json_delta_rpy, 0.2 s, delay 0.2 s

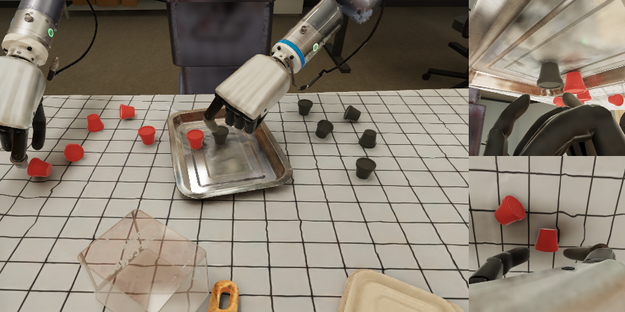R 453 -283 42, 0 3 -100, 100 3 0, 38, tips 0 94 120, -10 128 143, -23 81 103, -33 82 79, -50 83 72. L 361 13 46, -41 -65 -64, 84 -54 1, 36, tips 17 91 121, 37 121 141, 35 78 87, 45 82 71, 57 85 57. Camera 863 31 362, -79 1 -62, 0 100 1

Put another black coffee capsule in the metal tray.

{"right": {"position": {"x": 0.2, "y": -0.4, "z": 2.4}, "rotation": {"roll": 10.3, "pitch": 0.2, "yaw": 0.0}, "grip": 0.42}, "left": {"position": {"x": -23.5, "y": 36.7, "z": 0.2}, "rotation": {"roll": 6.1, "pitch": -4.4, "yaw": -2.3}, "grip": 0.44}}
